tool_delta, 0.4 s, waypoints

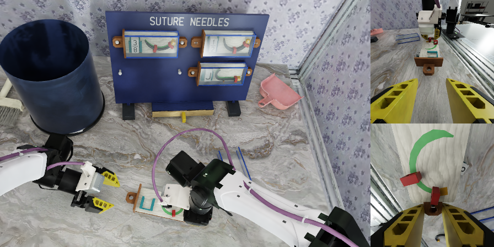R 113 781 199, 0 100 0, 19 0 98, 28. L -109 768 231, 92 36 -17, -18 -2 -98, 48. Camera 841, 9 85 51, 99 -11 0

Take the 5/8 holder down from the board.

R500500499499500500486 L499492503500502501499
